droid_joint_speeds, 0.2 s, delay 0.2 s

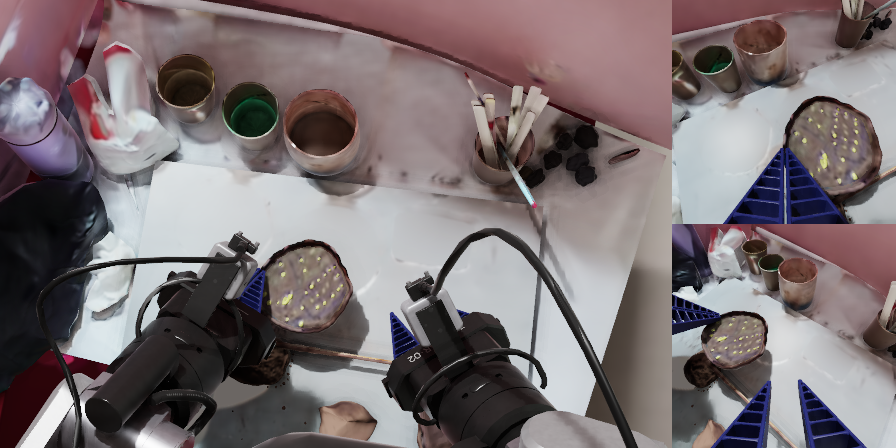R joints -32 -50 77 -115 14 41 -23, 319 -45 119, 59 49 -64, 64 -77 0, 28. L joints 13 14 -21 -105 8 31 96, 340 116 78, 70 -30 -64, -40 -92 -1, 4. Camera 127 0 1230, 24 4 -97, 15 -99 0

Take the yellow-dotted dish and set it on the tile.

[0.00, 0.00, 0.00, 0.00, 0.00, 0.00, 0.00, 0.73, 0.09, -0.19, -0.07, -0.05, -0.23, 0.04, -0.01, 1.00]
